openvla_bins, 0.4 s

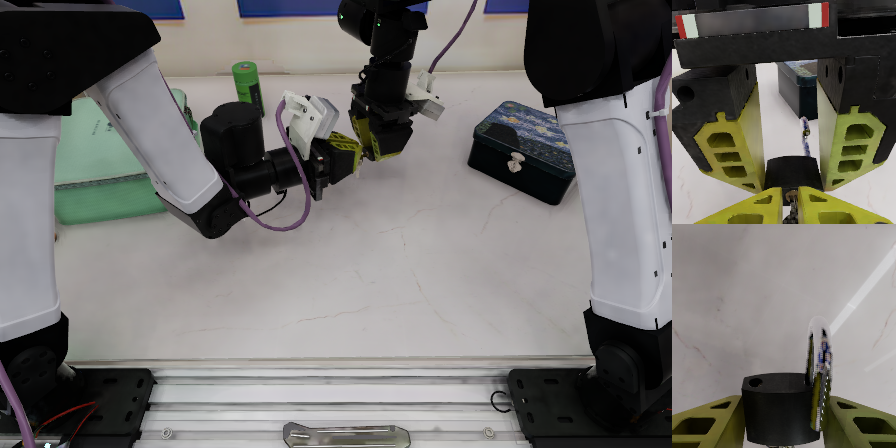R 60 -116 620, -9 74 67, 48 62 -62, 31. L 28 -113 600, 88 -31 37, 47 66 -58, 4. Camera 477, -3 -67 -74

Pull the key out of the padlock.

123 130 125 126 123 130 0 130 127 127 128 128 128 11
